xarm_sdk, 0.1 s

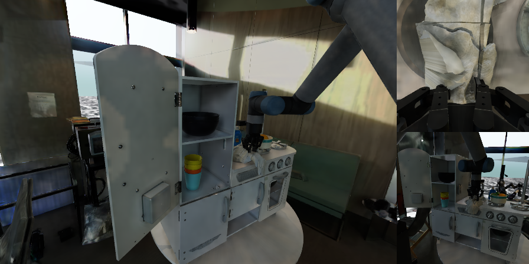R 596 -187 490, 0 0 -100, -15 -99 0, 30. Camera 150 491 776, 77 -59 -24, -60 -80 3
arm.set_servo_cartesian([595.7, -187.2, 490.4, 179.9, -0.2, -8.7])
arm.set_gripper_position(303)

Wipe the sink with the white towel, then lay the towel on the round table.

arm.set_servo_cartesian([591.4, -160.7, 486.2, 180.1, 0.2, -24.7])
arm.set_gripper_position(203)
